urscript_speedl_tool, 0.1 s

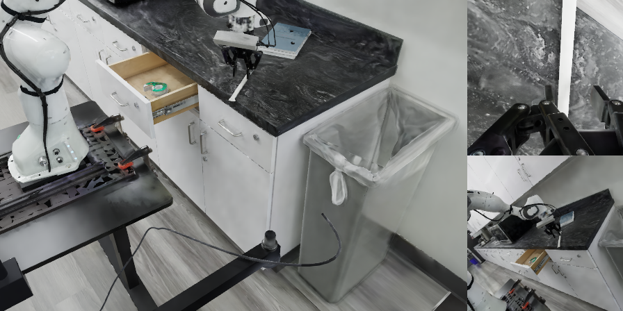R 27 722 1279, 0 100 0, -94 0 34, 44. Camera 762, 0 65 76, 100 0 0

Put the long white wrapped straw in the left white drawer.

speedl(in_tool([0.000, -0.009, 0.033, 0.00, 0.00, 0.00]), a=5)
rq_move(126)
